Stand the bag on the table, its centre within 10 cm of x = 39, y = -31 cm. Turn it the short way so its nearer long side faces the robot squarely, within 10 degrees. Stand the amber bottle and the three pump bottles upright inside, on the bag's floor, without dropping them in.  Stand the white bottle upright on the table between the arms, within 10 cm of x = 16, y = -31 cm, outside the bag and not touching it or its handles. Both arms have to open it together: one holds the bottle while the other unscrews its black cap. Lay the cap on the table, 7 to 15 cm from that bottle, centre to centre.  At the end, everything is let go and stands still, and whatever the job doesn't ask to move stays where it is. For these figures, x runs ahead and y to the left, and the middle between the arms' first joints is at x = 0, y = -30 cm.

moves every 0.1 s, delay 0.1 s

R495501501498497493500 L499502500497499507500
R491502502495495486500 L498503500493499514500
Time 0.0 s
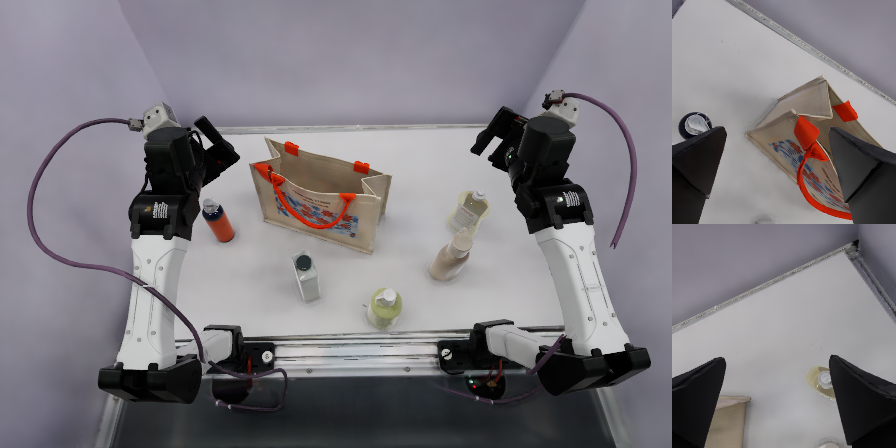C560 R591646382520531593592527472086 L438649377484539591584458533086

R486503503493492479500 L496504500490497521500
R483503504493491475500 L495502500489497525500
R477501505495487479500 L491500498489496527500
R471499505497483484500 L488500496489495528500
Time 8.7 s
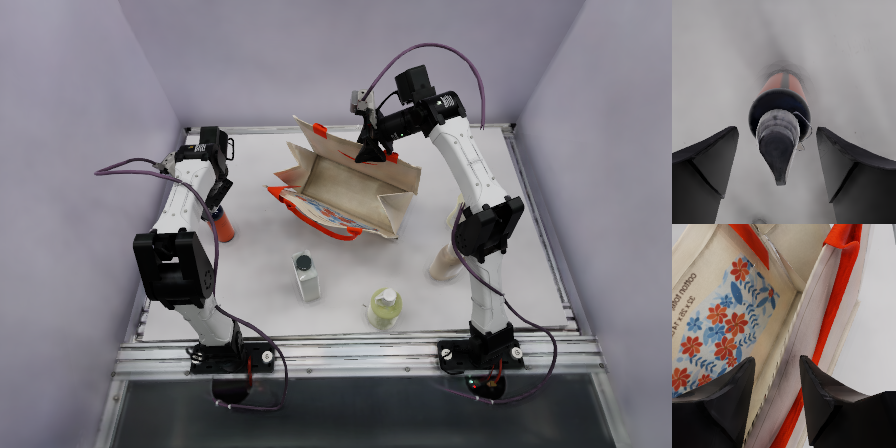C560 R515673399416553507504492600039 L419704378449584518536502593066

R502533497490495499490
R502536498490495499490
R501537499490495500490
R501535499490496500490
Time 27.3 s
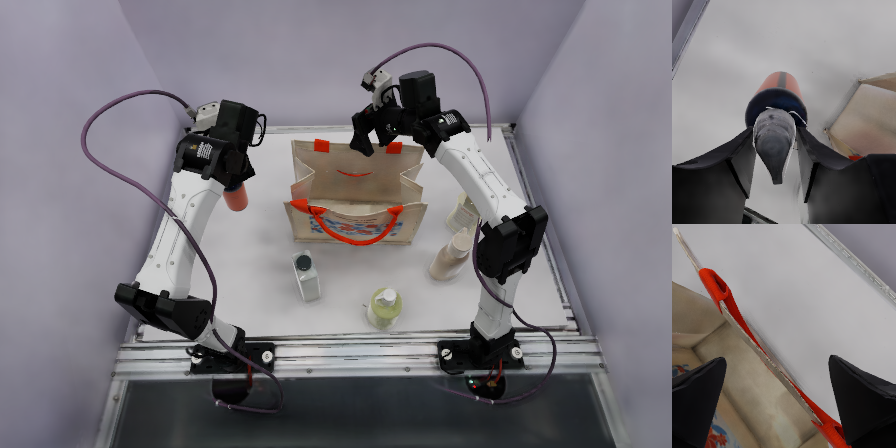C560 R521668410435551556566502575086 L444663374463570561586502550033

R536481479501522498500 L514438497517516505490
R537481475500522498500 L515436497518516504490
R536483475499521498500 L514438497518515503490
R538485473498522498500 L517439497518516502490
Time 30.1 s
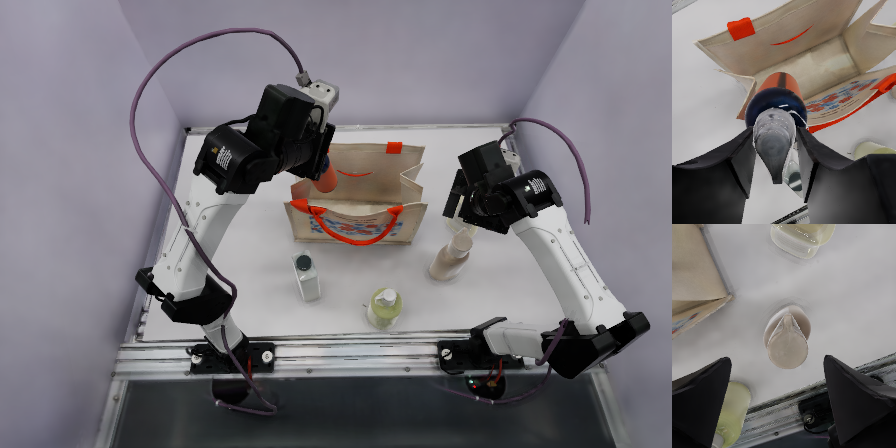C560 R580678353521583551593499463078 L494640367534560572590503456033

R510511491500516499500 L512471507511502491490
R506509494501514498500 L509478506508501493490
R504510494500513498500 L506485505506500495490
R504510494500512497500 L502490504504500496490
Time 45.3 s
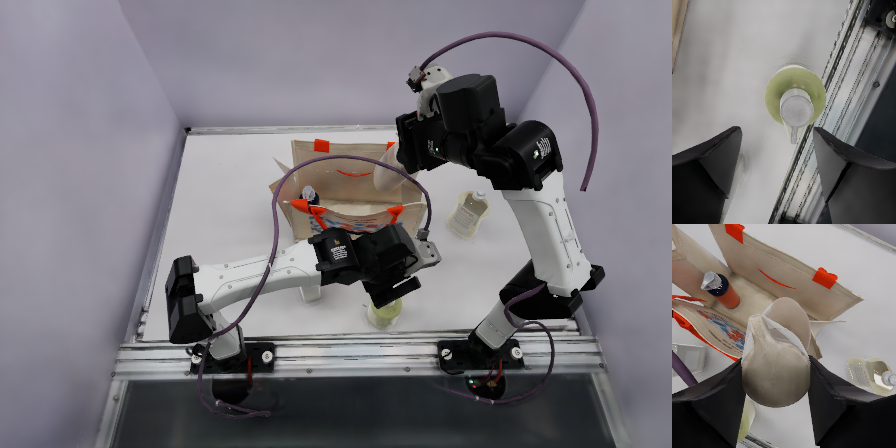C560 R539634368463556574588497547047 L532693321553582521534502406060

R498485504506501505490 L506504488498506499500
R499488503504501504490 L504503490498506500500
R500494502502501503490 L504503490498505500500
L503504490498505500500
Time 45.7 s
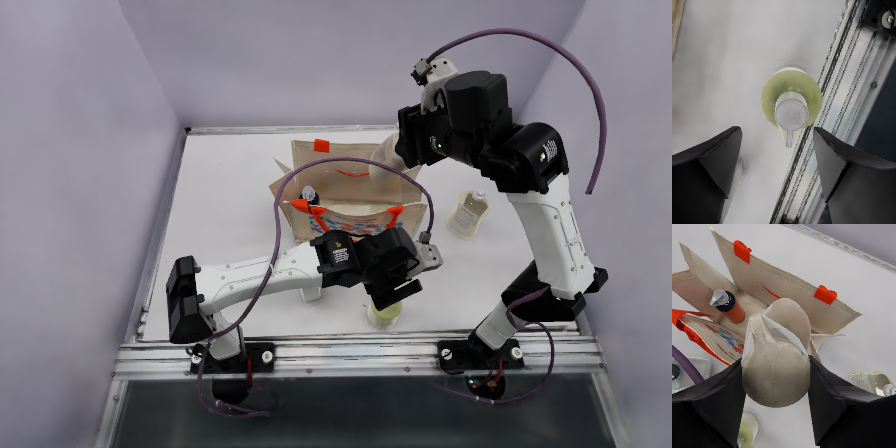C560 R538629369460550577588499547047 L533693321554582520533502406060

R500502501 L503503490498505500500
R501503501 L502502491498504500500
R501504501 L501502494498503500500
R501504500 L501501497
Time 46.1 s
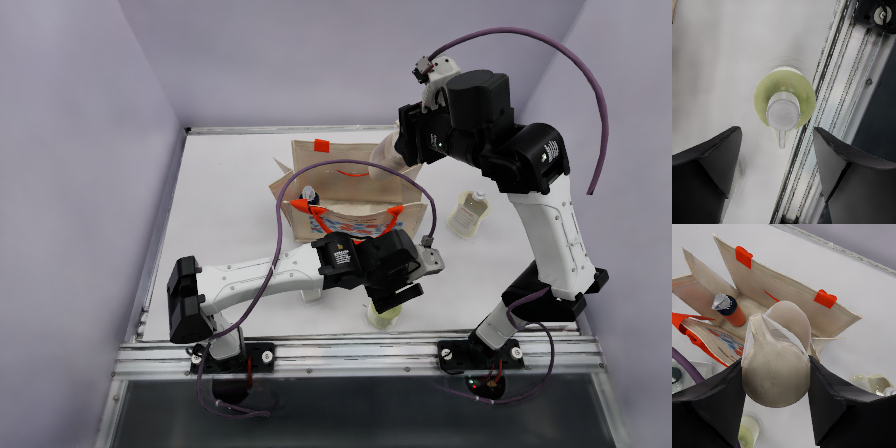C560 R538629369459549577588499547047 L534694319555582517530500404060

R501504500
R501504500
R501503500
hold
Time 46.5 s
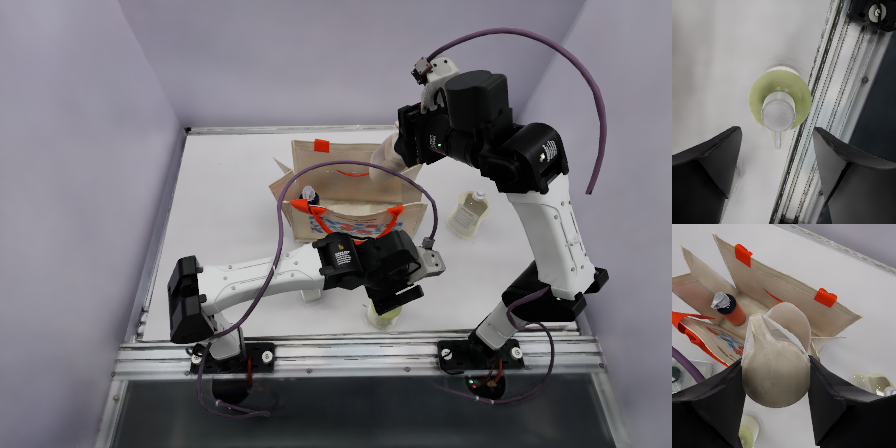C560 R537629369459550577588499547047 L534694318555582516528499404060

hold
hold
hold
R495514503497502498490 L500507501
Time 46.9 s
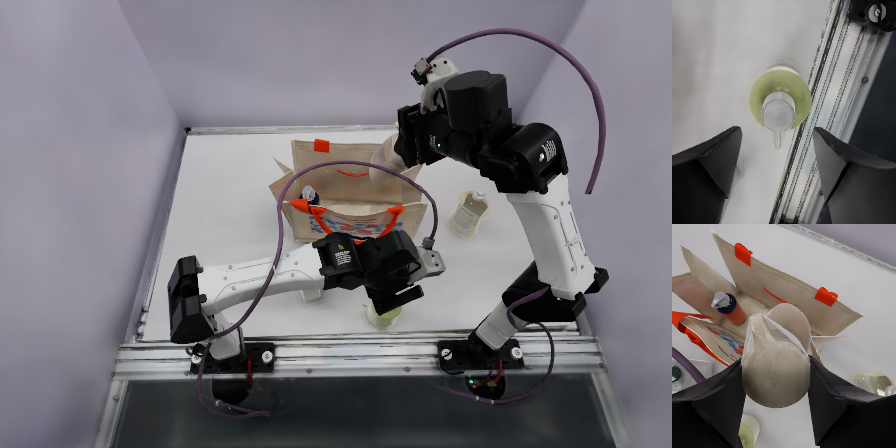C560 R537630369460550577588499547047 L534694318555582516528499404060

R490528507493505496490 L502514501
R487539511490507494490 L503520502
R485545514489509494490 L503520502
R484550518488510493490 L505518502
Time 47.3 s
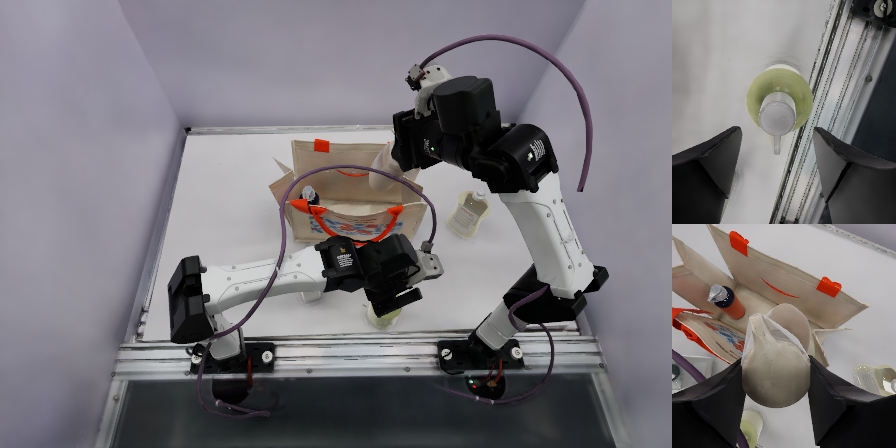C560 R536635370463554575590500544047 L534698318554583515528499404060

R485555521487511492490 L505516502
R486557523487512492490 L505515502
R488557522487513493490 L504514502
R490555519488513493490 L504513502
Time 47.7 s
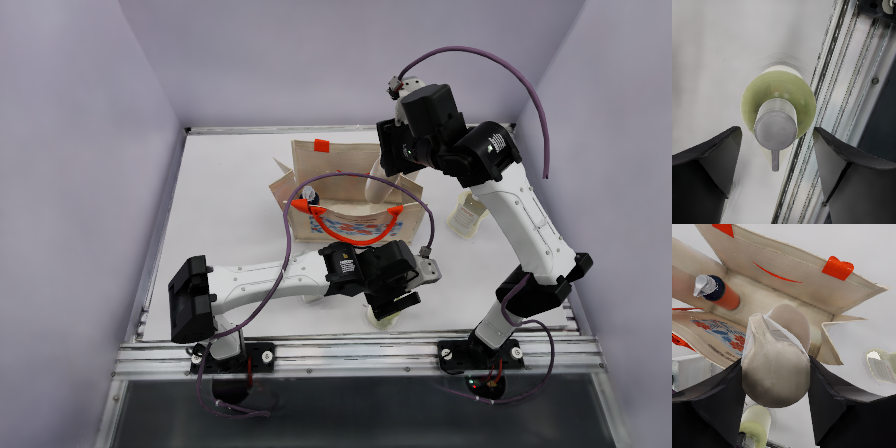C560 R533648374472564571593501536047 L534704318554583515528499404060

R493555518488514494490 L503508502
R495557517489515493490 L503504502
R497558516489515493490 L503501502
R499560515489514493490 L502500502
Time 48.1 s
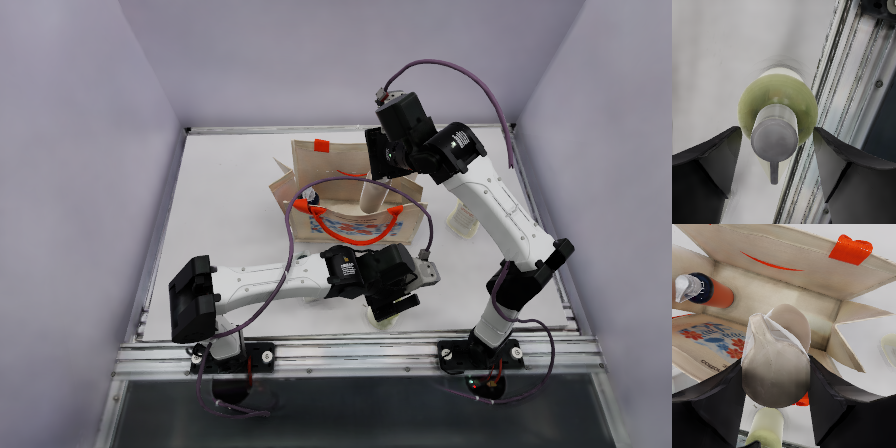C560 R530661378480572567597503526047 L535706318554583515528499404060

R501560515490514493490 L501501502
R503556513491513493490
R505557513492511493490
R508558513492510493490
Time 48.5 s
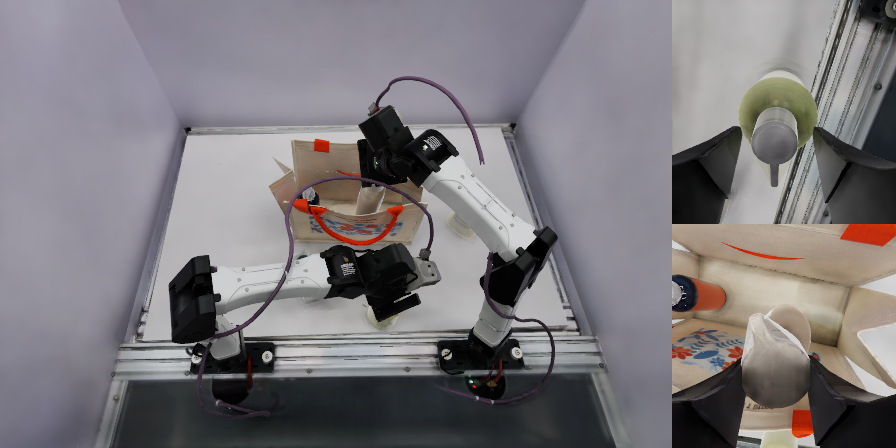C560 R527675381487577563599504517047 L535706318555582516528499404060

R510552511493509493490
R516550509493507493490
R521548508493504493490
R535540505494503493490
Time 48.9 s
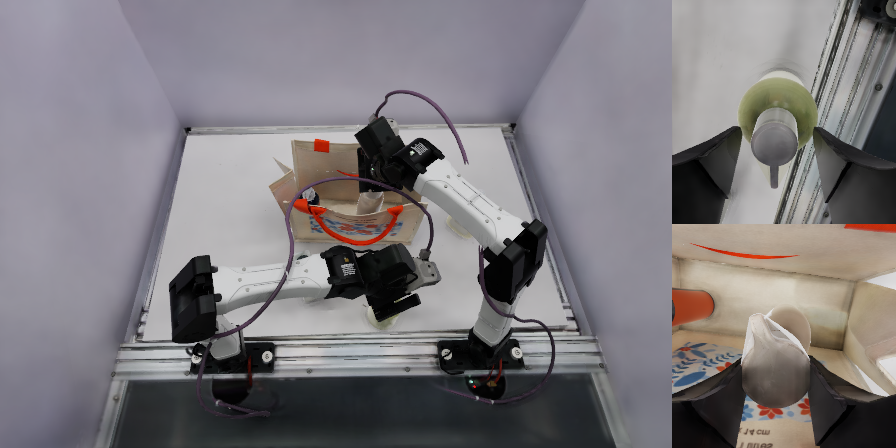C560 R528687385491579560599504510047 L535707318555582516528499404060

R544528500495501493490
R539512496496499495490
R535498492498497496490
R528495491499496497490
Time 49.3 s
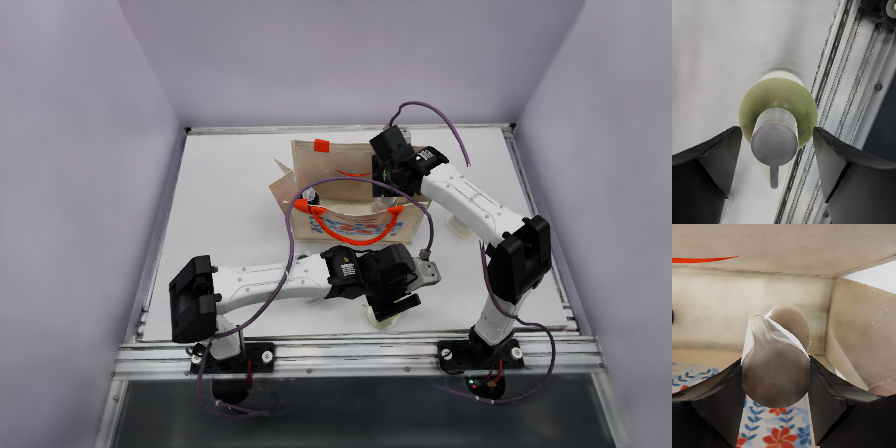C560 R539697388497582558600501504047 L535707318555582516528499404060

R525501490497496496490
R524508488495496495490
R519510488494496495490
R515513489494497495490
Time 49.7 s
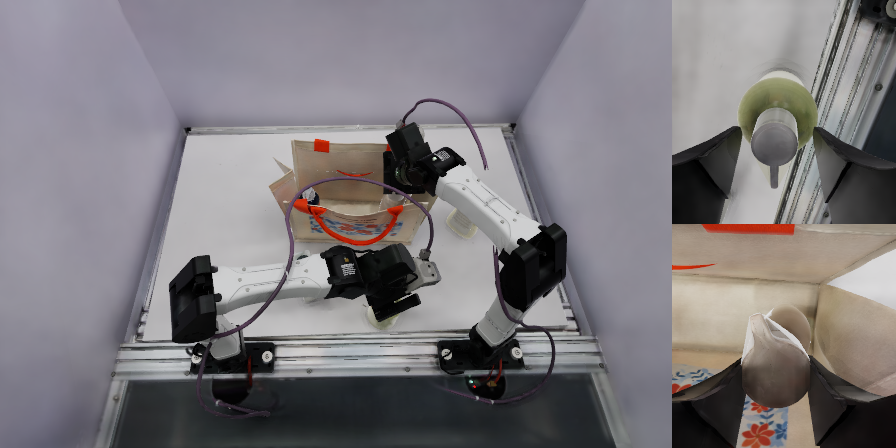C560 R544694388495580560600503505047 L535707318555582516528499404060

R509514488494497495490
R506516488494497495490
R506518488494497495490
R507519487494497495490
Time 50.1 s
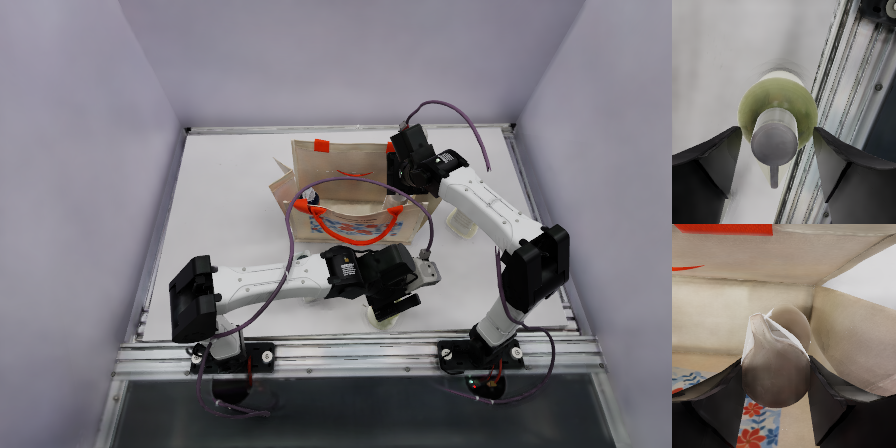C560 R546695389495579561600503505047 L535707318555582516528499404060

R507519488494497495490
R506514488494497495490
R506512488494498495490
R507513487493498495490
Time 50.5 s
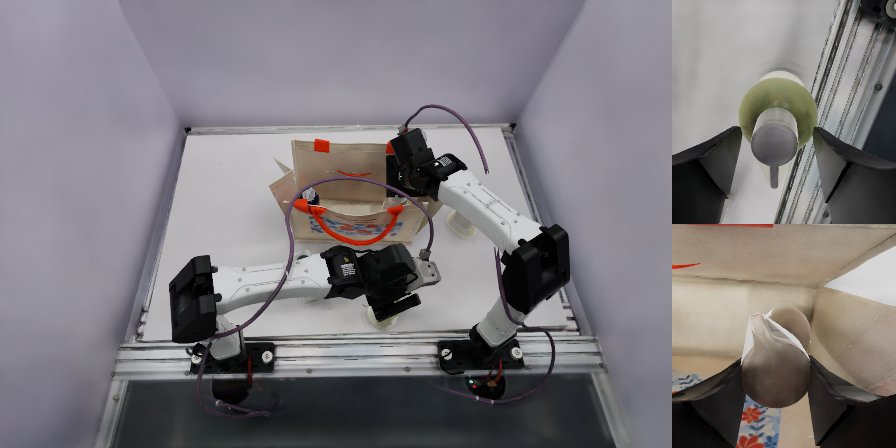C560 R546698389494579561600503505047 L535707318555582516528499404060

R507512487493498494490
R508512487493498494490
R508513487493498494490
R508512487493498494490
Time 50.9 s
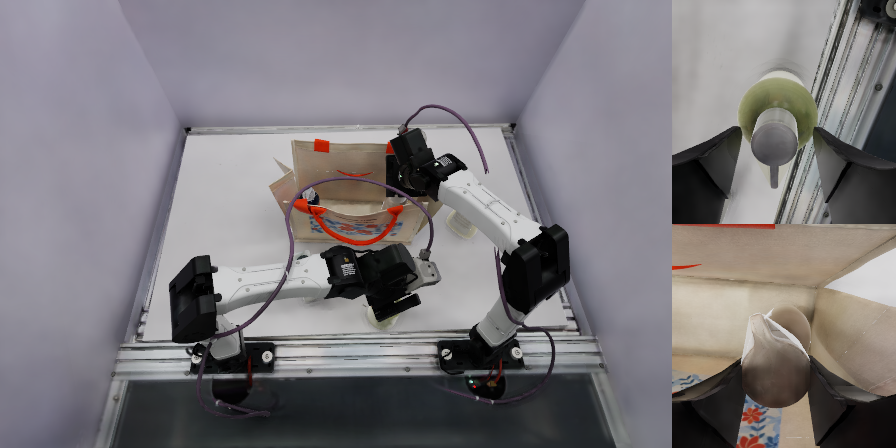C560 R546698389494579561600503506047 L535707318555582516528499404060

R508512487493498495490
R507512487493499495490
R506511488494500496490
R505510490494500497490
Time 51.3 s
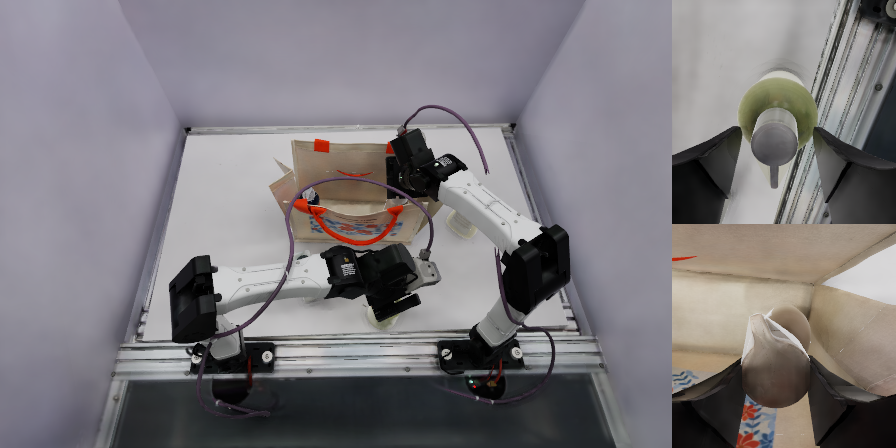C560 R547698388495580560600500508047 L535707318555582516528499404060

R504509493496501498490
R503506497497501499490
R502505498
R502505499
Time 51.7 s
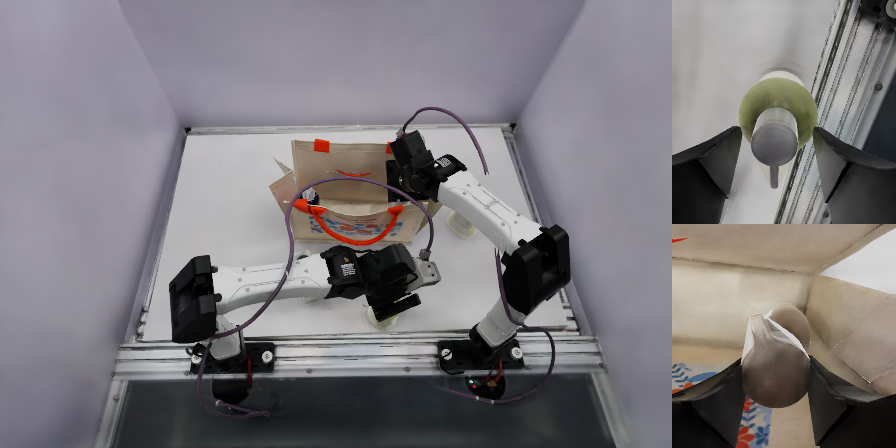C560 R547699386496581558600499509047 L535707318555582516528499404060

R501505499
R501505499
R500504498
R500504498
R500504499
R501504499
R501504499
R500504499
R500504499
R500504499498500500519 L500500500500500500460
R500504499498500499519 L500500500500500500460
R500504499498500499518 L500500500500500500460
R503504500 L500500500500500500472
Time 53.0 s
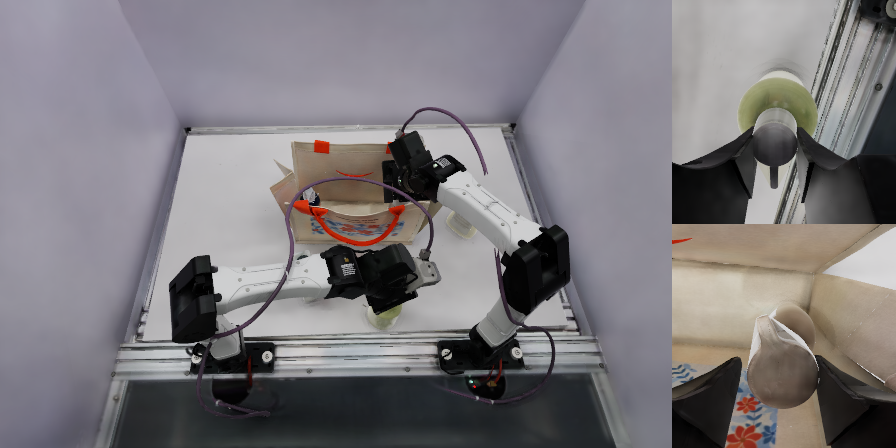C560 R546699385496581558600499509062 L535707318555582516528499404029

R504504501 L500500500500500500473
R503504501 L500500500500500500473
R503504501
R502488501 L498484500501499499490
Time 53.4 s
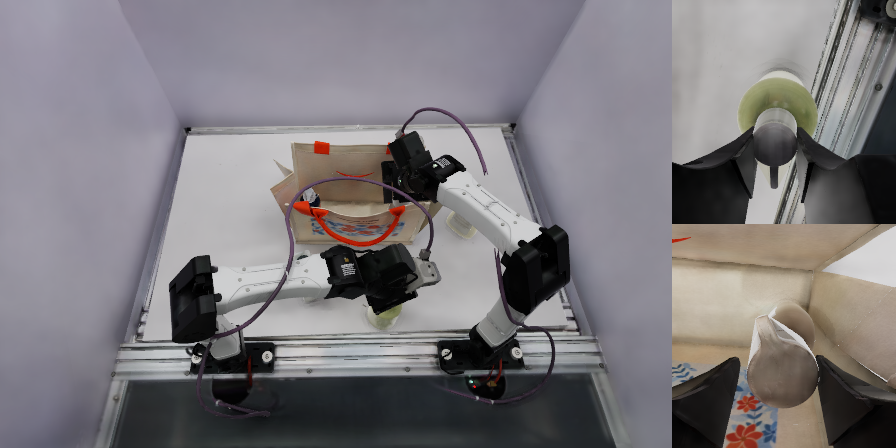C560 R547699385496582557600499509063 L535707318555582516528499404029

R502471501 L497468501501498498490
R501453500500497500500 L491447504502495494490
R500436500504492502500 L488426509503491490490
R496443500506491503500 L495429510505491486490
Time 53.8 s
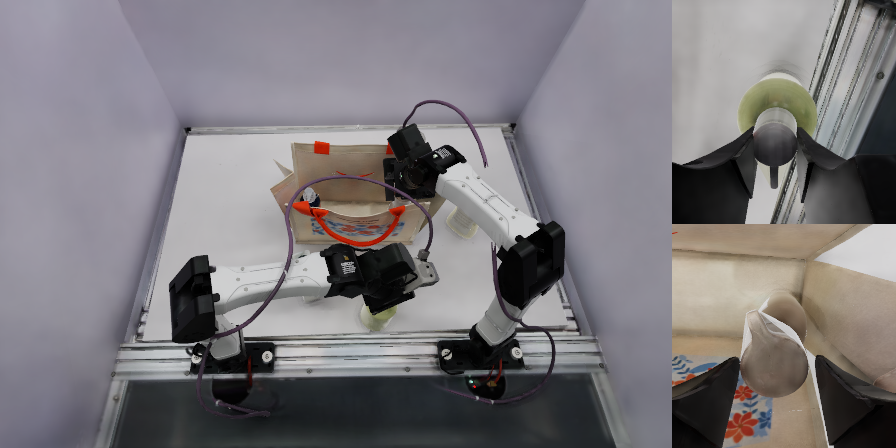C560 R548695384499585552600497507064 L532705317550585515529500404029

R494441495506487502500 L496413512507489480490
R495459495505488501500 L500426511507491481490
R494448494505485501500 L496418513507489480490
R504444492506482501500 L492411514508487480490
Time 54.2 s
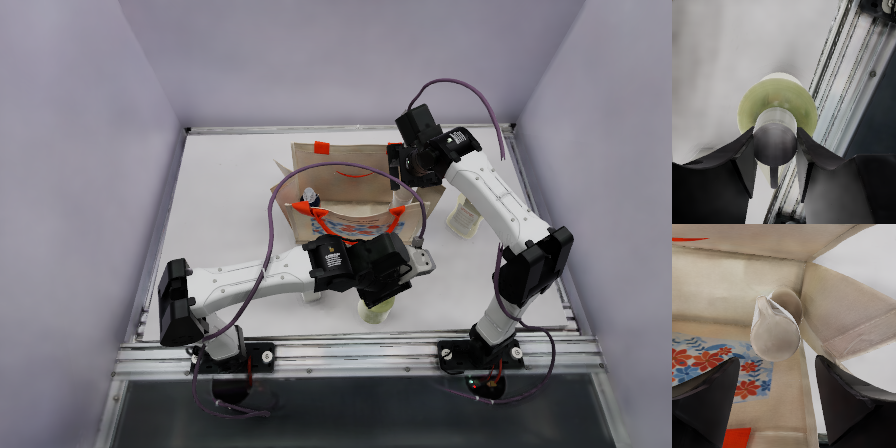C560 R549683383495586552599499512064 L529693318553582520534501406029

R504451494506484501500 L494421513507489481490
R514451490506482501500 L491411514508488479490
R509465491506485501500 L494428511507490481490
R517465489507484501500 L492428512507489482490
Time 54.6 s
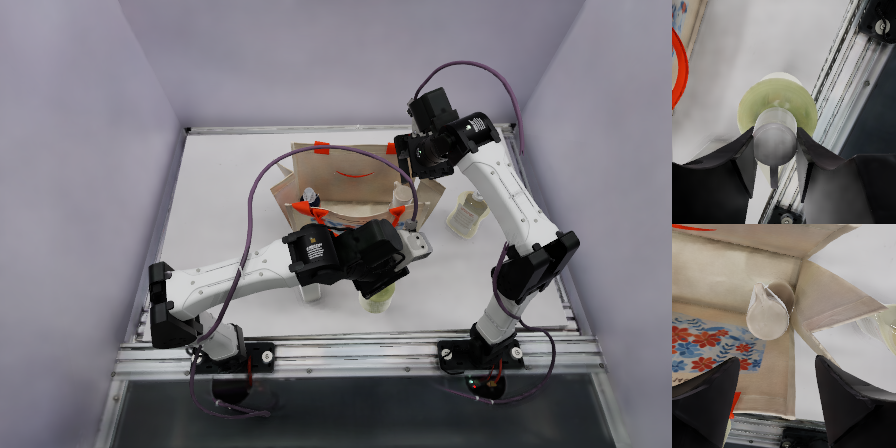C560 R552674381490586549598499521064 L527680321557578527541501409029

R524468488508484502500 L491426512508489481490
R532465484508482502500 L489420513508488480490
R524465486510485503500 L492427512508490480490
R509469490511486502500 L495439510507492481490
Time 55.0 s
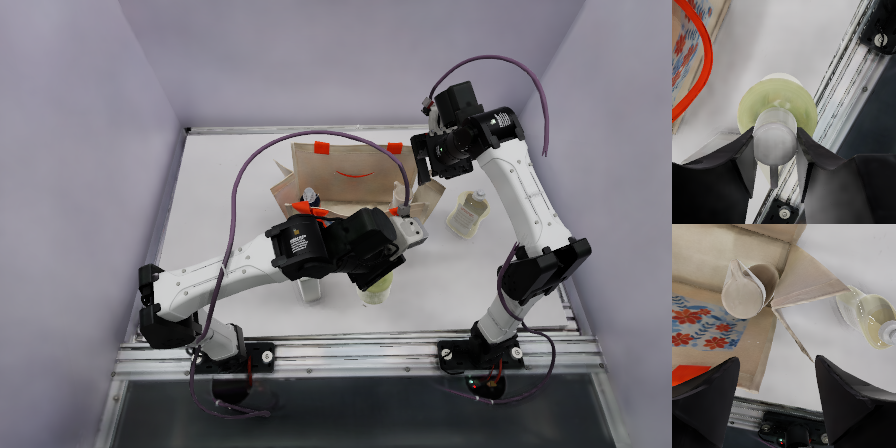C560 R562671379487588545596500527064 L525669322558575532546502411029

R509480490510484502500 L493440511507491482490
R517488488509482502500 L489433512508490482490
R529491486509481502500 L488419515510488479490
R522482492512485502500 L493427515510489479490
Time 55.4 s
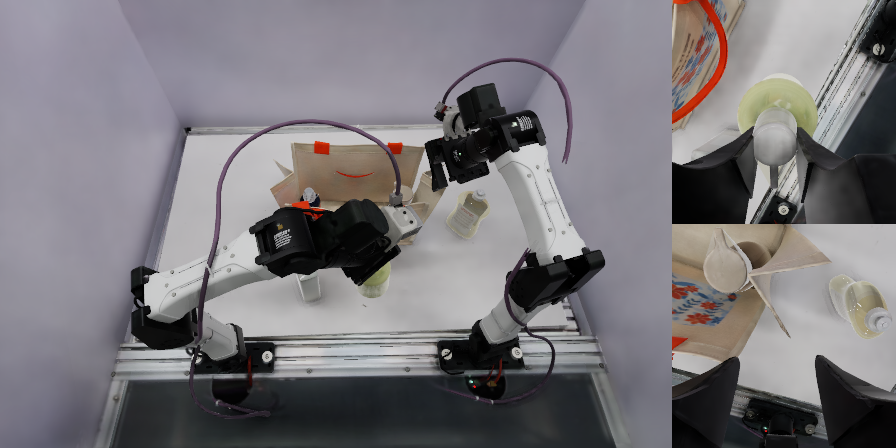C560 R569672374483590541594502534064 L522662323560572536550502413029

R518485496514482502500 L492431517510488480490
R516493499513480502500 L490436518509488483490
R524504499511479501500 L487430519509487482490
R528505511513480501500 L486426527511485480490
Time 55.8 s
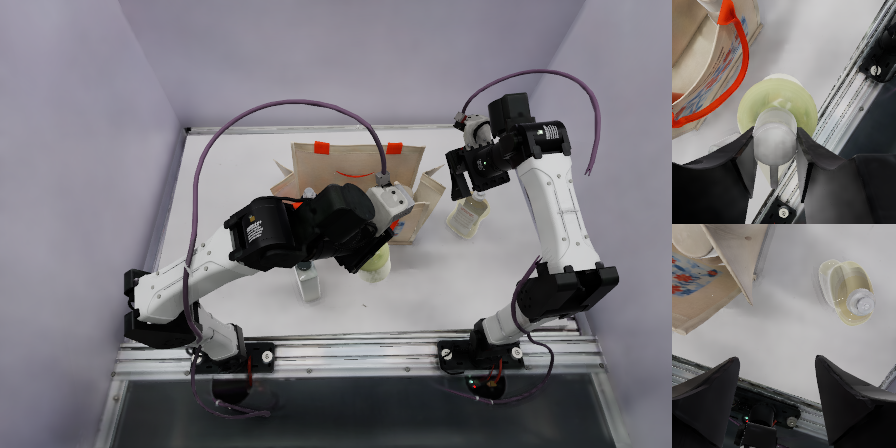C560 R580675370479590538592505540064 L519649325562565544555503417029

R523504522515478501500 L483429533512484479490
R520504531516477500500 L481434537512484481490
R510498529516480500500 L486446530510487484490
R510504533514481500500 L488451533510488484490
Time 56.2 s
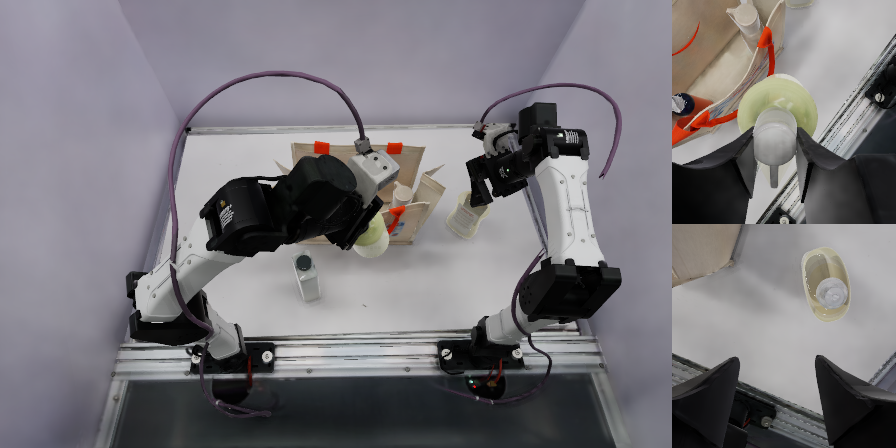C560 R591681372474590536588506548064 L515637333561558554565503424029

R512507535512482500500 L488455536511489484490
R517510540512482499500 L486455543512489484490
R513505535512484499500 L490454535512492484490
R504493529515486499500 L494452536513493483490
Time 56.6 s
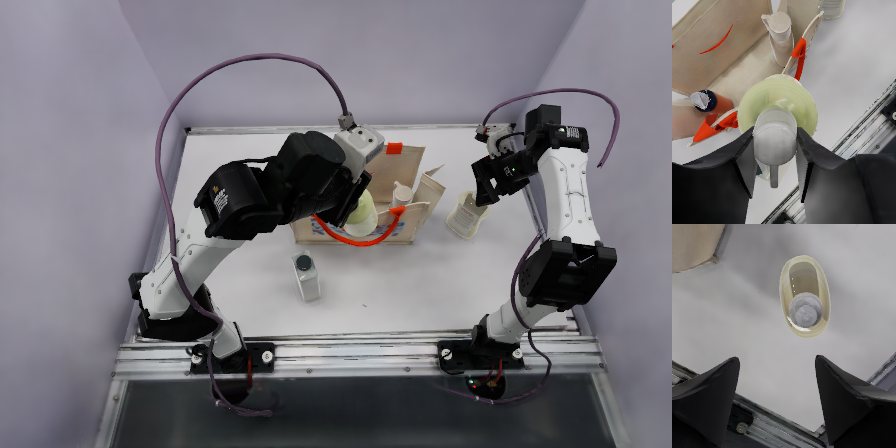C560 R597689377470590531583509555064 L510636343554557562573504432029

R496479522517488499500 L497452537514494482490
R492474520518490499500 L496452543514494481490
R493474518517491499500 L494455550515492482490
R493475517516492499500 L495459552515492484490
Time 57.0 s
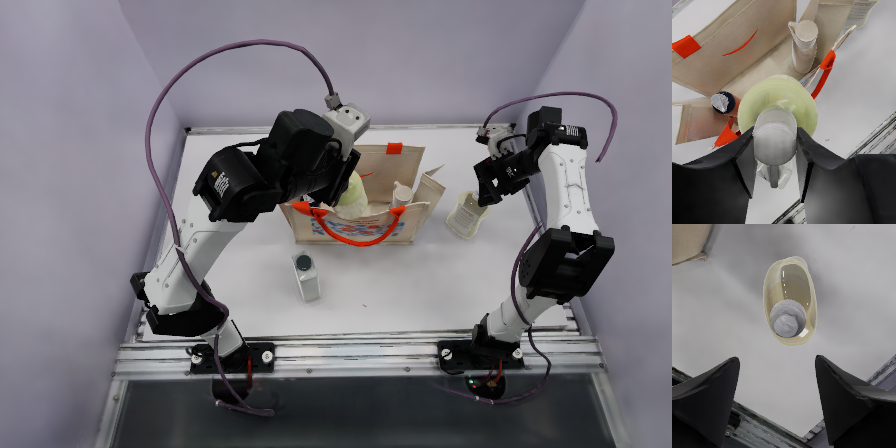C560 R599691379468590530581509559064 L505636354550556566579503438029

R494477515514493499500 L498462548514493485490
R494481510511495499500 L503462536514496486490
R495488505507497499500 L505465529513497487490
R497496501 L504464523513498488490
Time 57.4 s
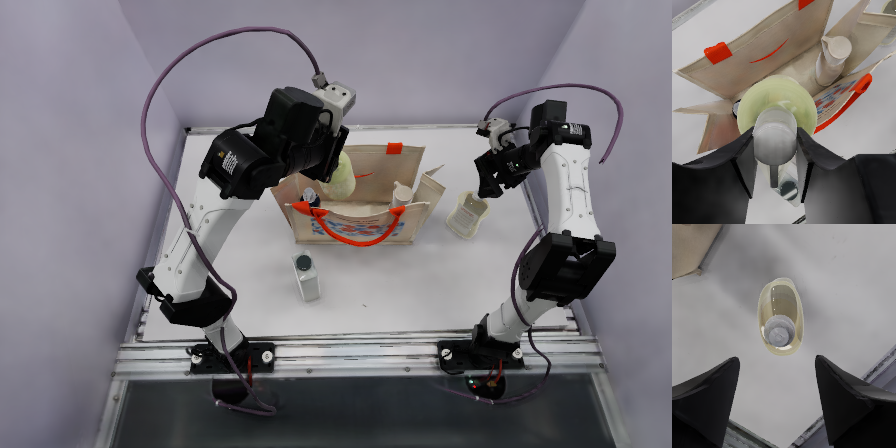C560 R598686383466586539577501564064 L501638366543557570584503446029

L503463521513497487490
R501505499 L503464521513497488490
R501506498 L502464521513497488490
R501505498 L503463519514497488490
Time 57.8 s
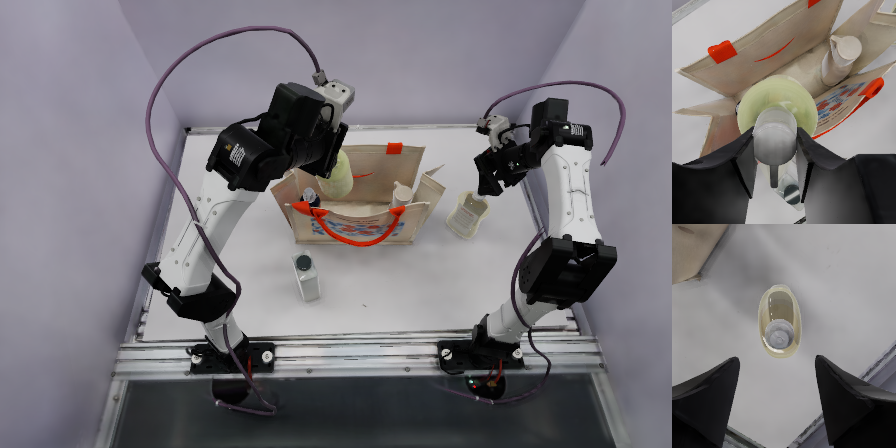C560 R597684384466585541576499565064 L500641370540559570586502448029

R501505498 L503461518514498488490
R501505498 L504461517514498488490
R501505498 L504462518514498488490
R501505498 L504462517514497488490
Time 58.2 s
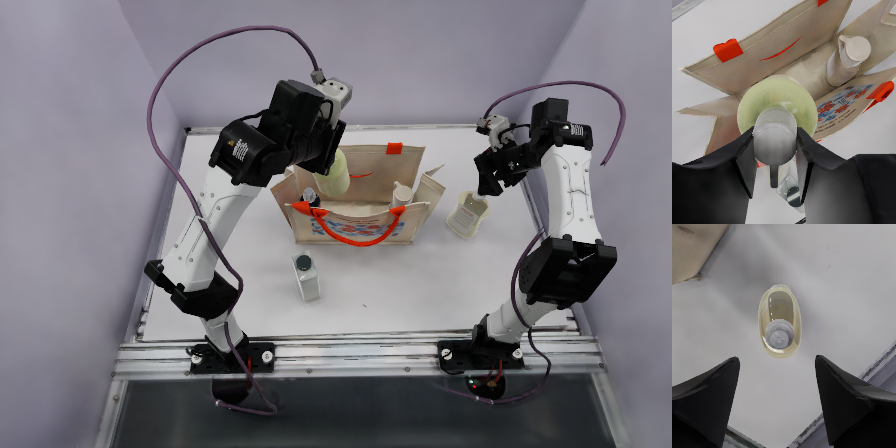C560 R597684384466585541576499565064 L499643372538561569587502450029

R501505498 L505459514515498488490
R501505498 L505457512515499488490
R501505499 L506457511515499488490
R501504499 L506457511515499488490
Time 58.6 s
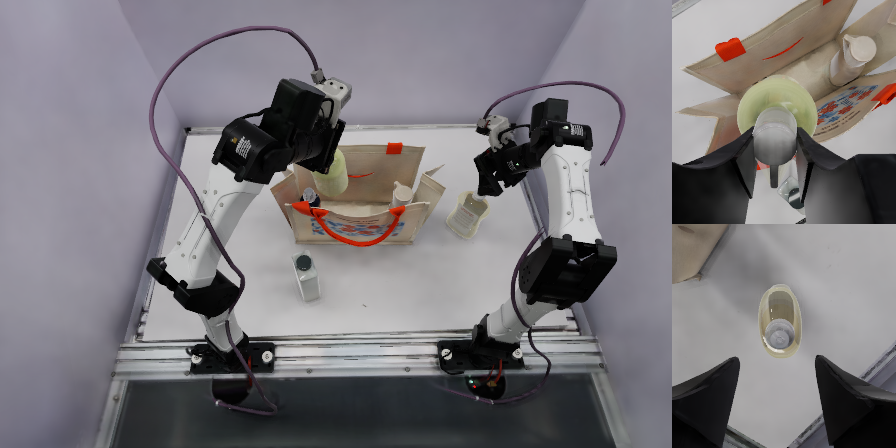C560 R597684384466585541576499565064 L499644373537562569587503451029

R501503499 L505455510516499487490
R501503499 L504453509516499487490
R501502499 L504454509516499487490
L503457507515499488490
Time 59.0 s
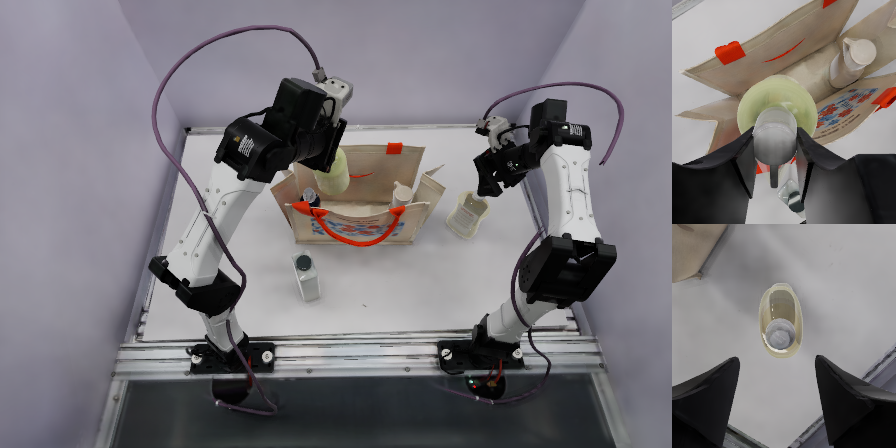C560 R597685384466585540576500565064 L500643375538560570587502451029

L503465506512499490490
L502474504509499493490
L501482503506499495490
L502489503504499497490
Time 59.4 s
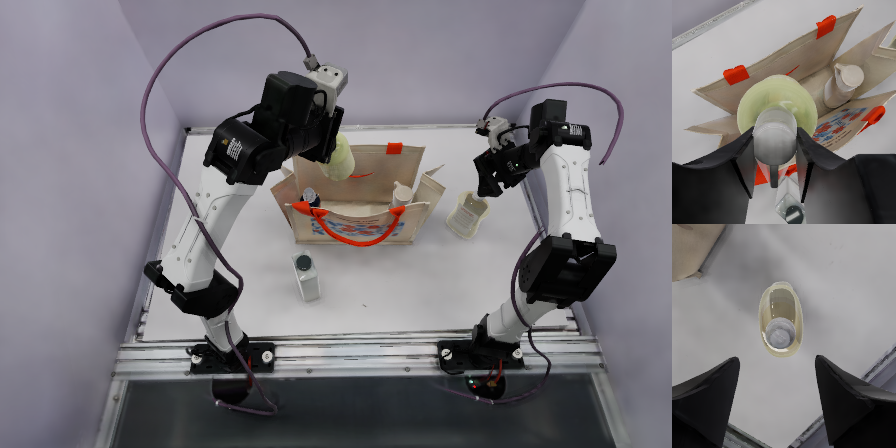C560 R597685384467586540576500564064 L500635376542551575587500451029

L502496503
L501500502
L500502502
L500502501
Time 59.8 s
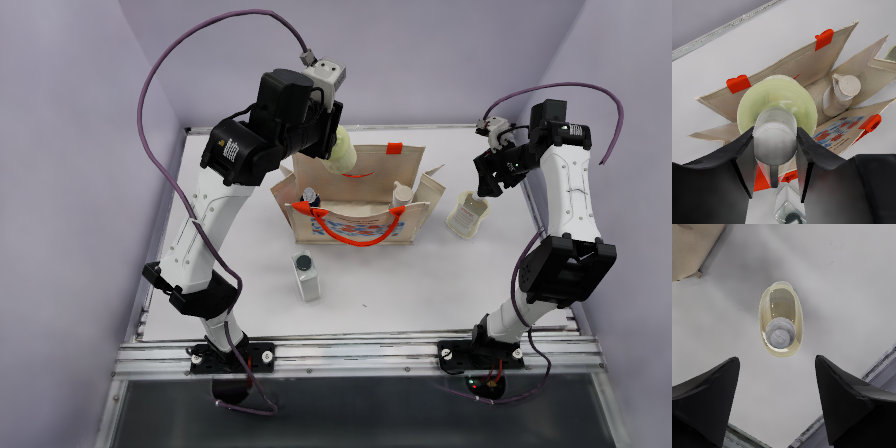C560 R597685384467586540576500564064 L500633376542548577588500452029

L501502501
L501503500
L500503501
L500503501
L501503501
L501502500
L501502500
L501502500
R499507502 L504517504496499502490
R498514504 L508531507493497504490
R497519507 L510544511490495505490
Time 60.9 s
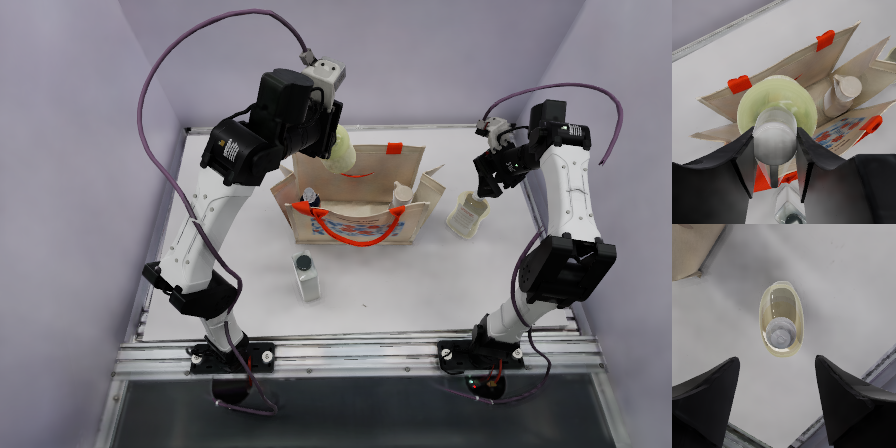C560 R597687383466586538577501564064 L500634377542548577588500453029

R497517510 L510552511488493506490
R498514512504501499500 L511553511487492506490
R499513512505501499500 L512553512488492505490
R499511511505501499500 L513556512488491505490
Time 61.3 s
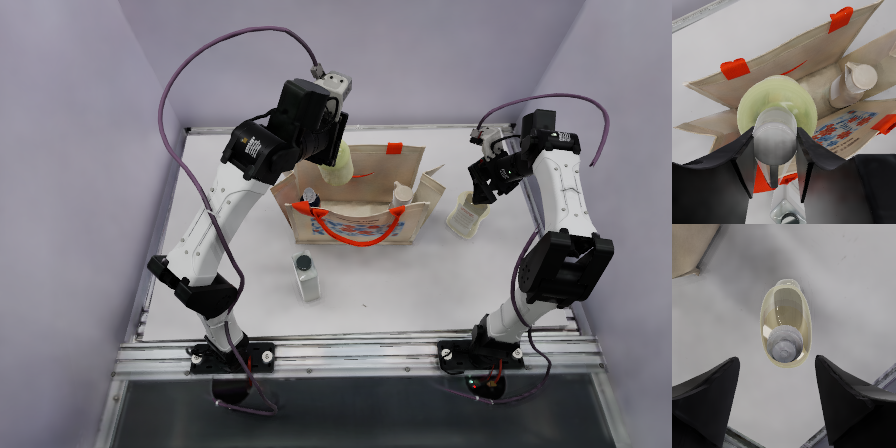C560 R596694383466587536577504564064 L501645380535557575591500458029

R499509510505500499500 L512561512487490506490
R499506509506500499500 L511561510487489506490
R500501508506500499500 L509561510487489506490
R500497507506500499500 L507562509488488505490
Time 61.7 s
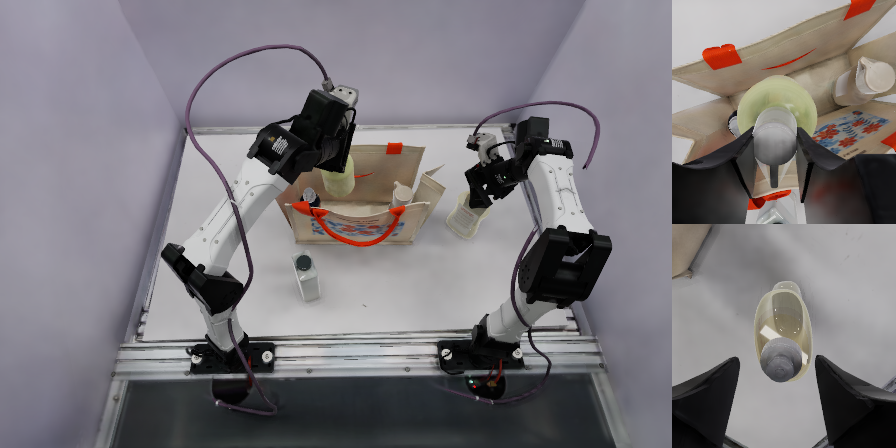C560 R596699384466587536577504563064 L504657383528564572594499465029

R500491507506500499500 L505561508488488506490
R499490507506500499500 L503563507488488506490
R499490505505500499500 L502563506488488506490
R499491505505500499500 L500562504489489506490
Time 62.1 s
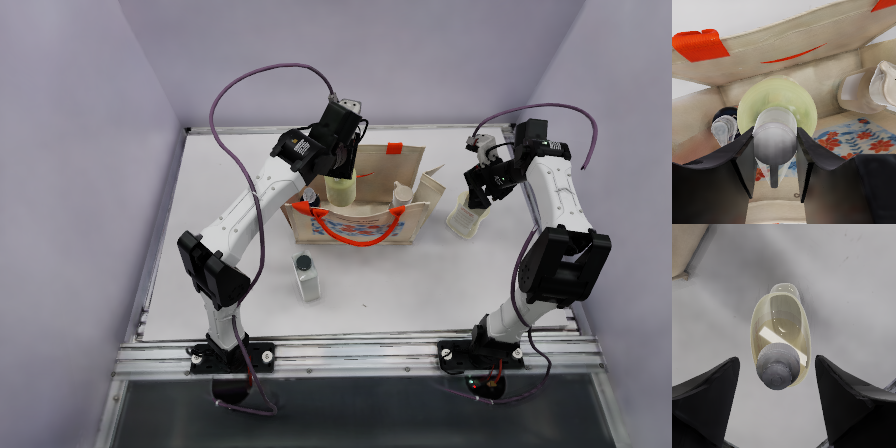C560 R596701384466587536577504563064 L506673387519570568597497475029

R499491504504499499500 L498562502489490506490
R499492503504499499500 L496561502490491506490
R500493501 L494555501491493506490
R500494501 L493552499492494506490
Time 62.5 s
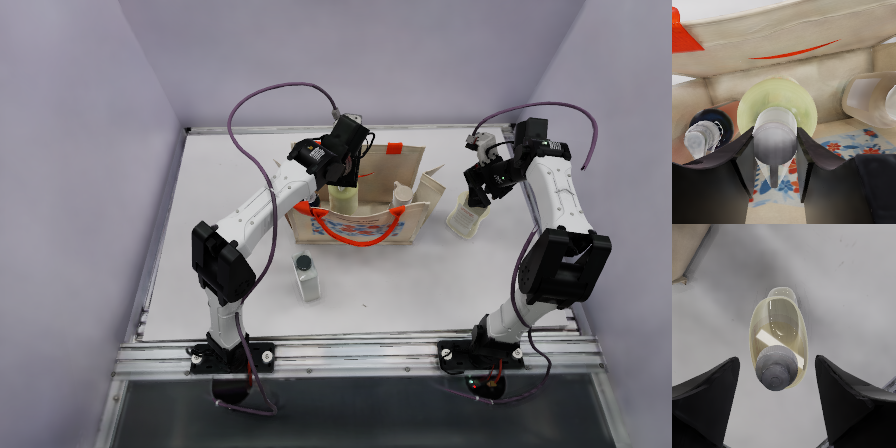C560 R596700385466586538577502563064 L508685389515574565598497482029

R500497501 L492547498492496506490
L492543496493497506490
L491539496493497507490
L490534495493497507490
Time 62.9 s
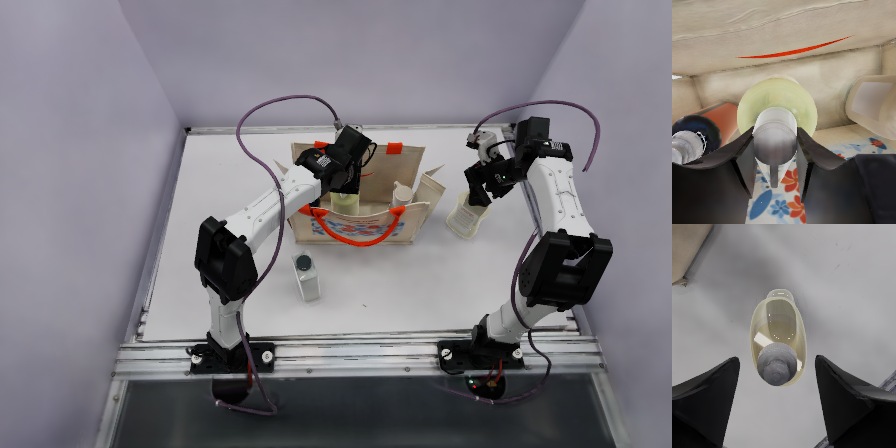C560 R596698385467585540577500564064 L509695390513576564599496484029

L489533494493498507490
L488532493493498507490
L487532492493498507490
L487531491492498507490
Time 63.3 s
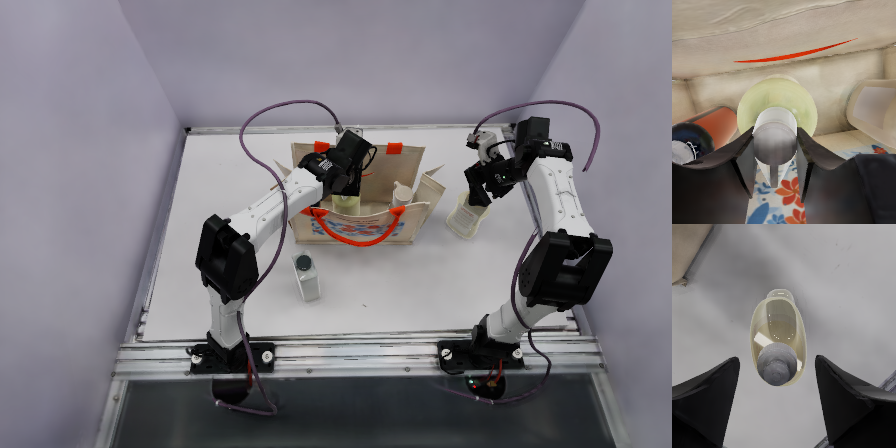C560 R596698385467585540577500564064 L510698391514575564599495485029

L488530491493498507490
L488530490493498507490
L488529490493498507490
L487526489492498507490
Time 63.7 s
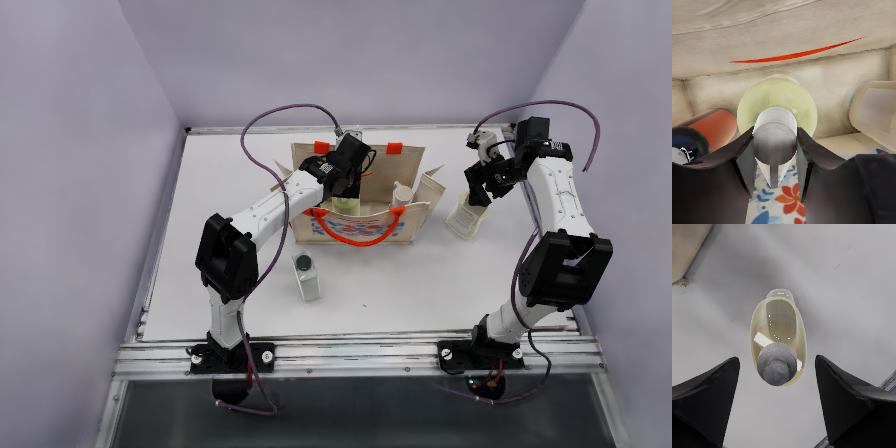C560 R596698385467585540577500564064 L510701391514575565599495485029

L487522490493498507490
L488520490493498507490
L487521489493498507490
L487521489492498508490
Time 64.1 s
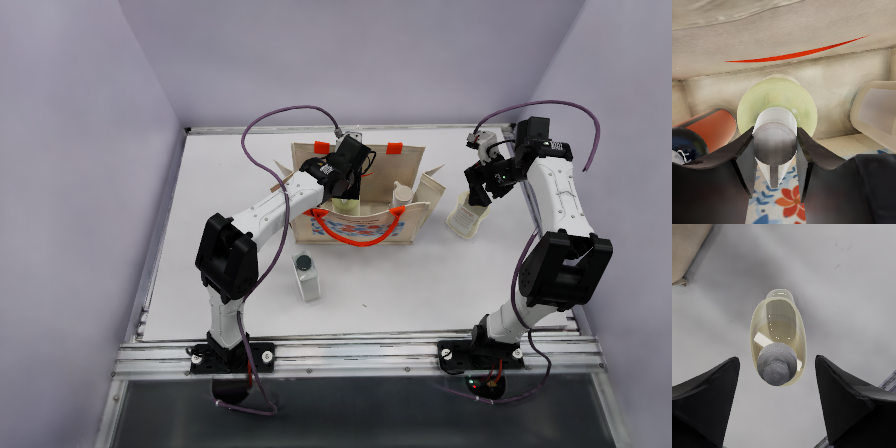C560 R596698385467585540577500564064 L510702392514575565599495485029

L487521489492498508490
L488517490493499507490
L490512491495499506490
L492507493496500504490
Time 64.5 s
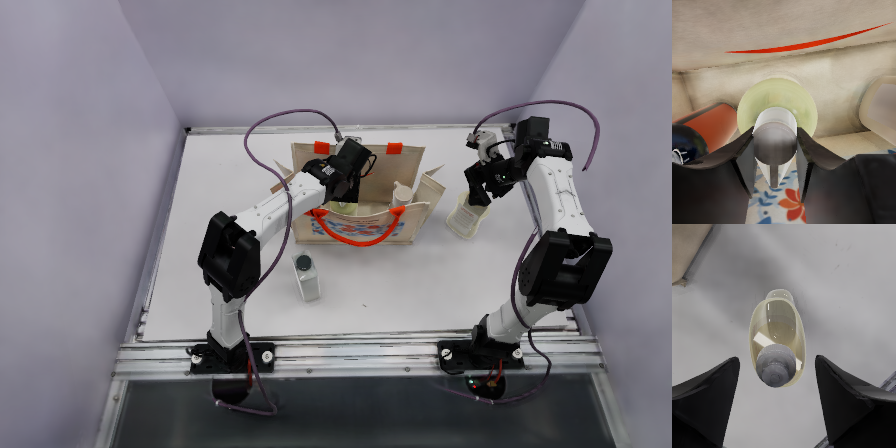C560 R596698386467585540577500564064 L509705391511578562599498486029

L492507493496500504490
L492507493496500504490
L492506493496500504490
L493506493496500504490
L493506493496500503490
L494506494497500503490
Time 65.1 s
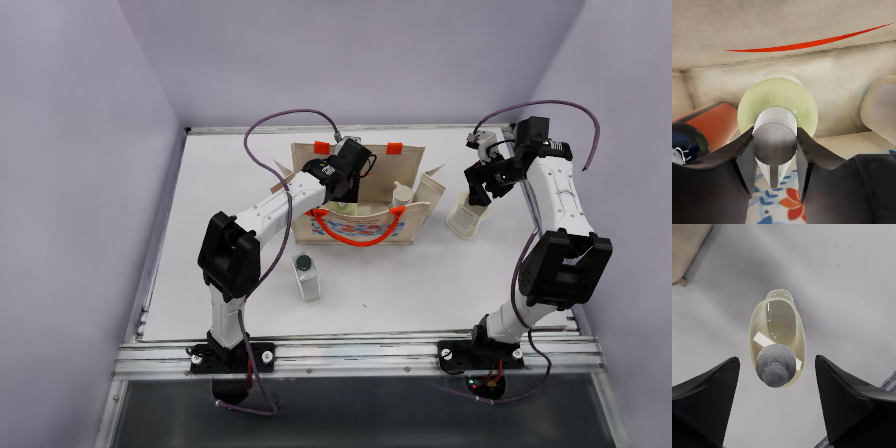C560 R596698386467585540577500564064 L508705390510578562599498487029

L495506494497500503490
L495506495497501503490
L495506495497501503490
L495505496498501503490
L496505496
L496505496
L496505497
L497505497
L497505497
L497504497
L497505497
L497504497
L497505497
L497504497
L497504498
L498504498
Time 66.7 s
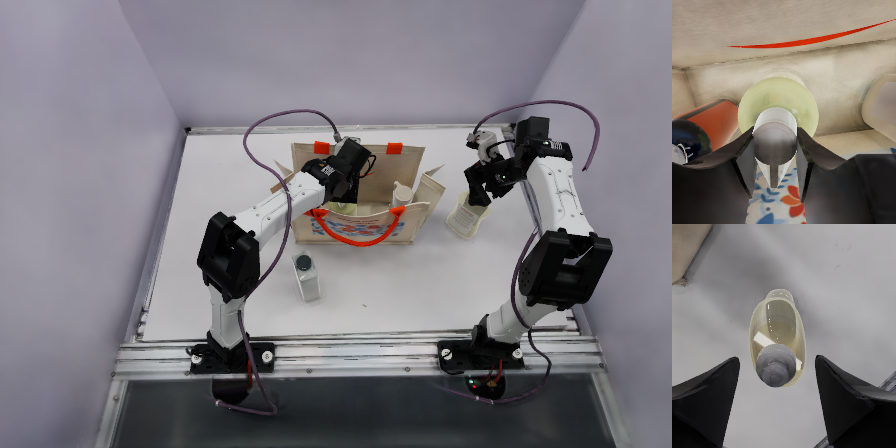C560 R596698386467585540577500564064 L508705390510578562599498487029

L498504498
L498504498
L498504498
L498504498
L498504498
L498504498
L498504498
R500500500500500500460 L498504498498500501520
R500500499500500500460 L498504498498500501520
R500500500500500500460 L498504498498500501519
